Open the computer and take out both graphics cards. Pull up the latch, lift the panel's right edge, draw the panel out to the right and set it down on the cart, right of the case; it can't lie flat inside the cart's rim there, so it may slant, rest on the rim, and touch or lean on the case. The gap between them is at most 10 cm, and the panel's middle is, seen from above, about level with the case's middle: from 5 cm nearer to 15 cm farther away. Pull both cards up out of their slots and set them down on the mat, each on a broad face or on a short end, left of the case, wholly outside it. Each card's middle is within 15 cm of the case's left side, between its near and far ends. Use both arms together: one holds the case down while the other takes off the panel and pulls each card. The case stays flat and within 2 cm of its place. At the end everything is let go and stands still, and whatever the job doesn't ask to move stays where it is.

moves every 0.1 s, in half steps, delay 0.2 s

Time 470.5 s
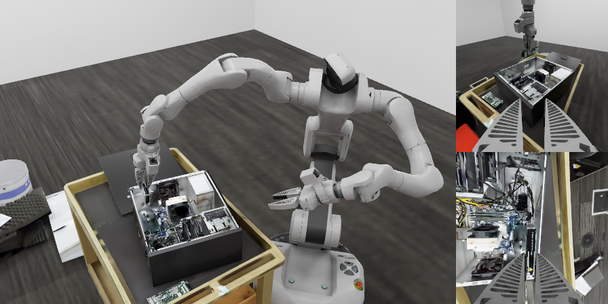C534 R414765572479597507410483460018e500633589 L542744530420550532537500593043e685717535 E447544

L497494505
L498496503
hold
hold
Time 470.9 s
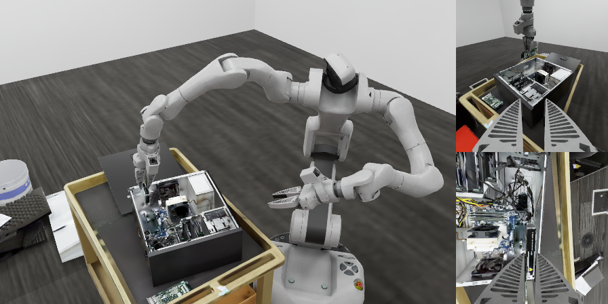C534 R414765572479597507410483460018e500633589 L541743530420550533538500593043e685717535 E447544

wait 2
R509498473500490500490e505498491
R535490402504462498490e521498468
R585484318511424493490e542502437
R642490275524396491490e563510409
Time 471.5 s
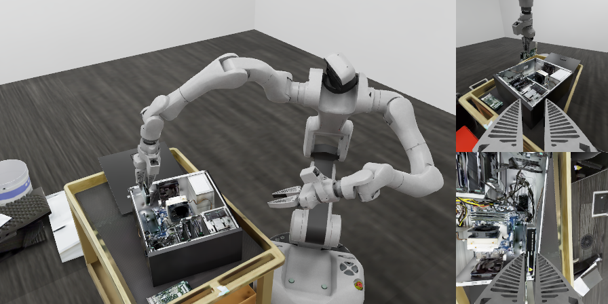C534 R416764567479597506413484454018e502633587 L541743531420549533538500593043e685717535 E447544

R695504283535378488490e581520397
R725518326545374487490e593530397
R731530383552378491490e598538404
R705534435551392493490e595540421
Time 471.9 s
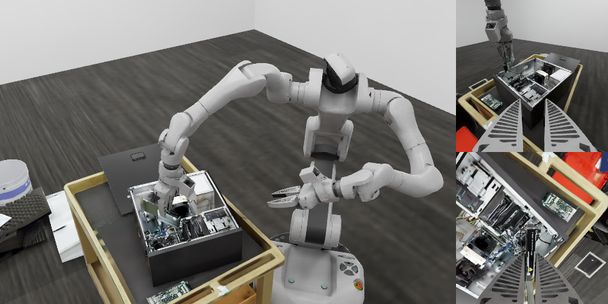C534 R449763527481598510469503405018e514635571 L541743531420549533538500592043e685717535 E447544

R655528473542418495490e577536443
R594520495529450498490e550526467
R536510503512480500490e523510485
R507506504504494500490
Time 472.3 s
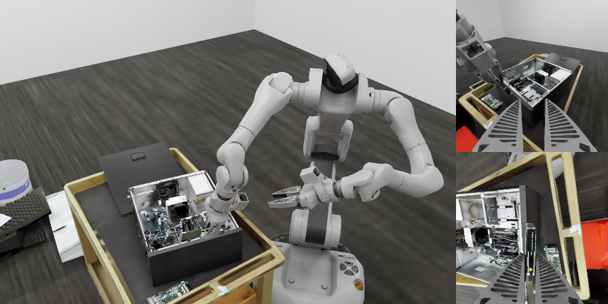C534 R488768514472592525538535415019e531642557 L541743530420549533538500593043e685717535 E447544

R501504505
R501504505
R501504505
R501504505
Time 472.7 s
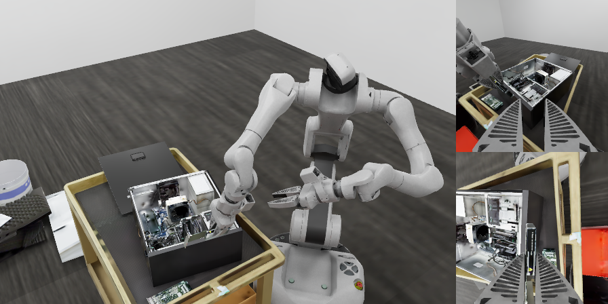C534 R489768514471592526540536416019e533643556 L541743530420549533538500593043e685717535 E447544

R500504504
R498502503
hold
hold
hold
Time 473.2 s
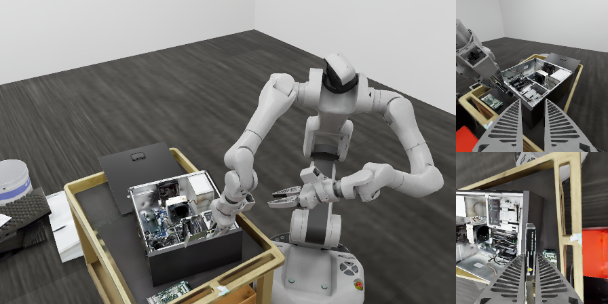C534 R489768515471592526540537416018e533644556 L541743530420549533538500593043e685717535 E447544

R500514500
R500526500
R500532500
R497530498
R498530499
R498532496
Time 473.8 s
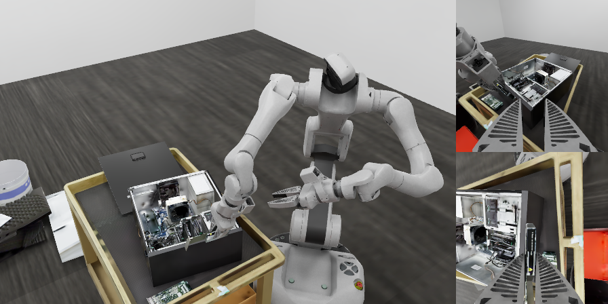C534 R489774516471592527541537417018e533646555 L541743530420549533538500593043e685717535 E447544

R498530496
R499530497
R499532497
R498532496
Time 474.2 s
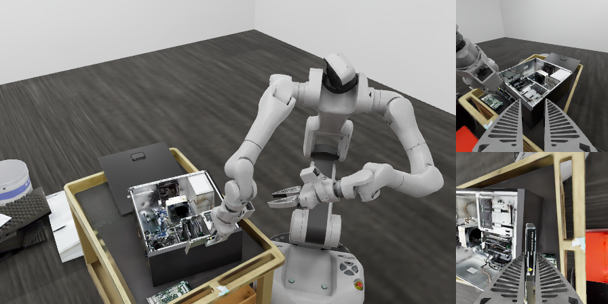C534 R489779516471592527541537417018e533649553 L541743530420549533538500593043e685717535 E447544

R499532497
R499532497
R499532497
R500532496
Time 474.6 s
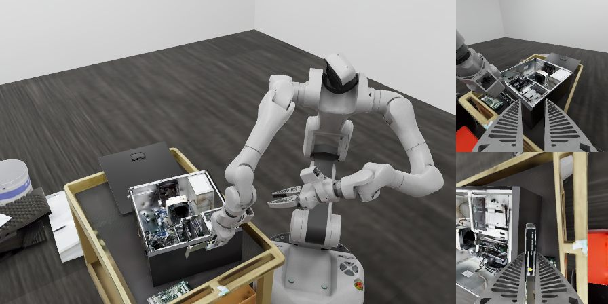C534 R489785516471592527541537417018e533653552 L541743530420549533538500593043e685717535 E447544

R500532496
R500532496
R502534497
R502534497
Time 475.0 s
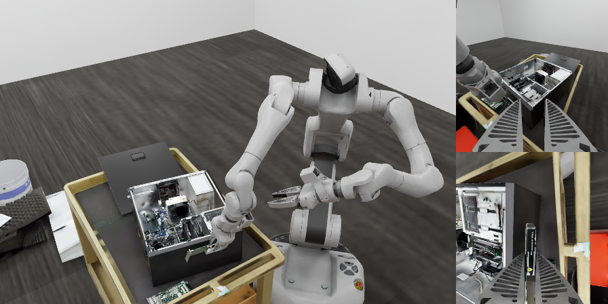C534 R489791516471592527541537417018e532657551 L541743530420549533538500593043e685717535 E447544

R502534497
R502534497
R502534497
R502534497
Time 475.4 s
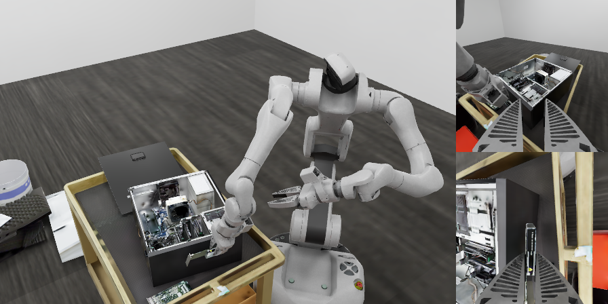C534 R489796516471592527541537417018e532661550 L541743530420549533538500593043e685717535 E447544

R502534497
R502534497
R502534497
R504534498
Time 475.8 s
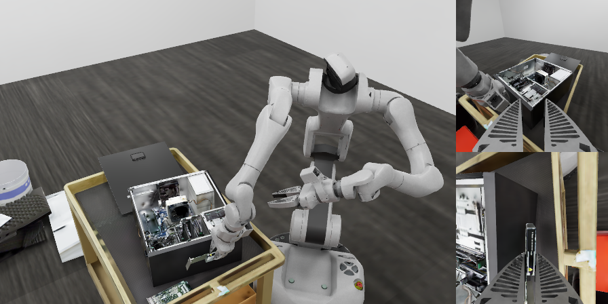C534 R488803517470592527541538417018e531666549 L541743530420549533538500593043e685717535 E447544

R504534498
R504534498
R504534498
R505532496
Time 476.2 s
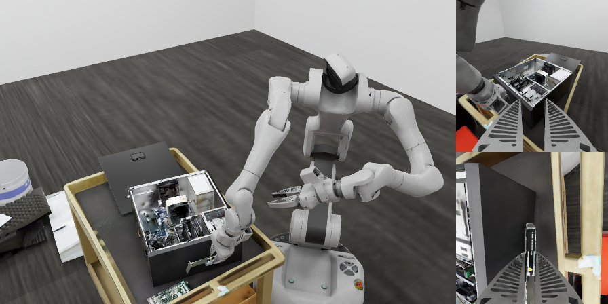C534 R488808517470592527541538417018e530670549 L541743530420549533538500593043e685717535 E447544

R505528496
R505526496
R505524496
R505524496
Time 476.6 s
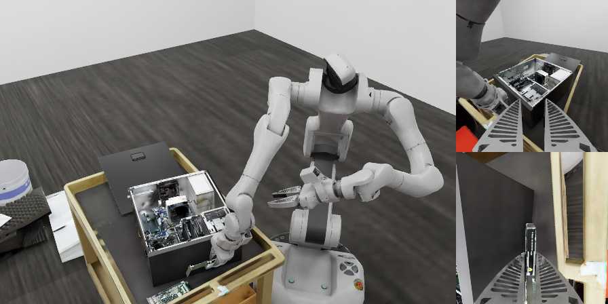C534 R488813517470592527541538417018e529675549 L541743530420549533538500593043e685717535 E447544

R505522496
R505520496
R506516494
R505514496
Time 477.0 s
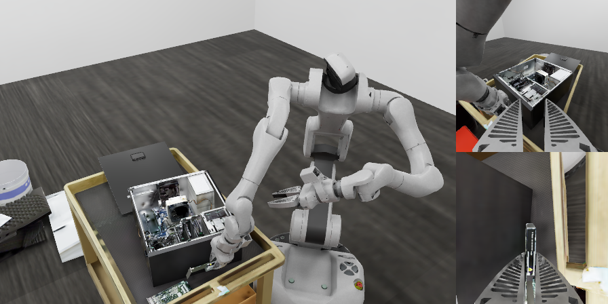C534 R488817518470591527541538417018e528678549 L541743530420549533538500593043e685717535 E447544

R504514498
R503514495
R503512495
R504512498
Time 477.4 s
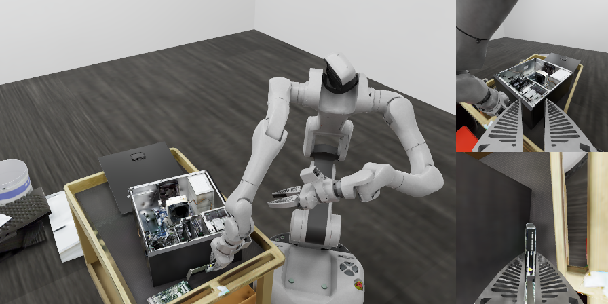C534 R488819518470592527541538417018e528680549 L541743530420549533538500593043e685717535 E447544

R504510498
R503510495
R503508495
R503508495
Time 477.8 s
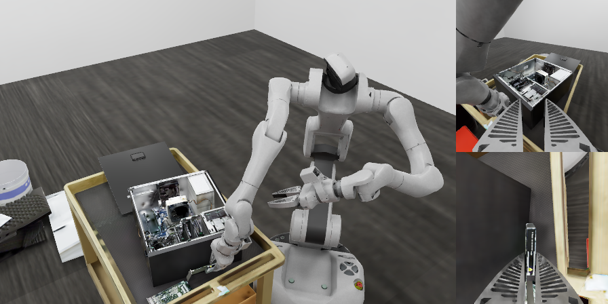C534 R488821518470592527541538417018e528681549 L541743530420549533538500593043e685717535 E447544

R503508495
R504510498
R504510498
R505510496
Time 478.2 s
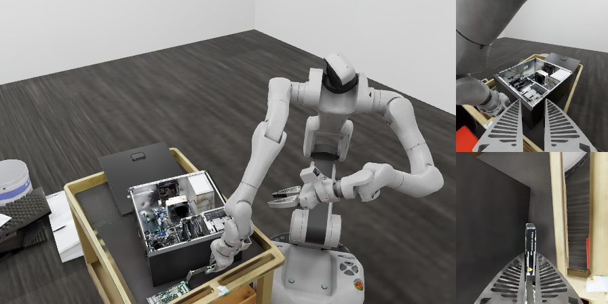C534 R487822518470592527541538417018e528682549 L541743530420549533538500593043e685717535 E447544

R503508495
R503508495
R505510496
R504510498
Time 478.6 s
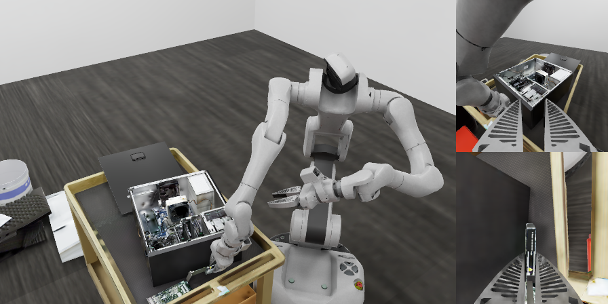C534 R487823519470592527541538417018e527683549 L541743530420549533538500593043e685717535 E447544

R504508498
R502506497
R502504497
R502504497
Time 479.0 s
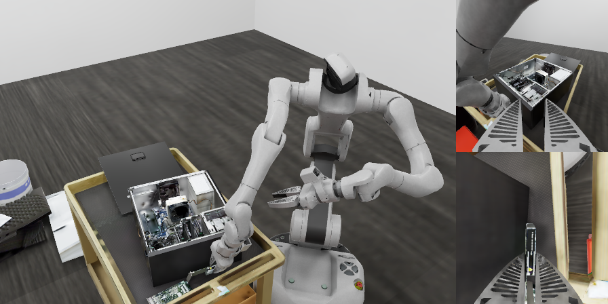C534 R487824519470592527541537417018e527683549 L541743530420549533538500593043e685717535 E447544

R505502496
R504502498
R504502498
R502500497
R502500497
R500500496
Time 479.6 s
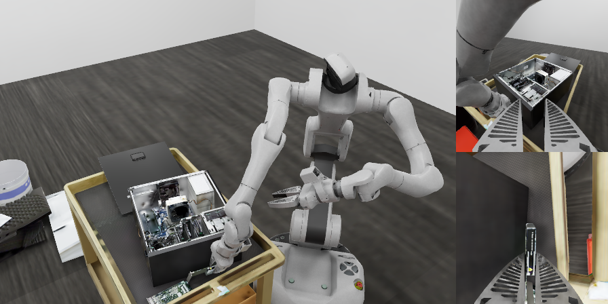C534 R488824519471592527540537416018e527683549 L541743530420549533538500593043e685717535 E447544

R500500496
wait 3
R500500500500500500514
R500500500500500500509
R500500500500500500508
R501502498
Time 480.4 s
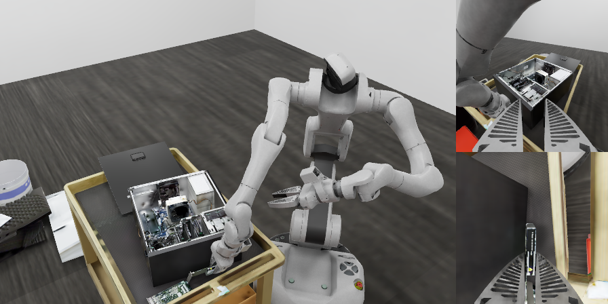C534 R488824518471592527540537416026e527683549 L541743530420549533538500593043e685717535 E447544

hold
hold
R504494493
R508484486
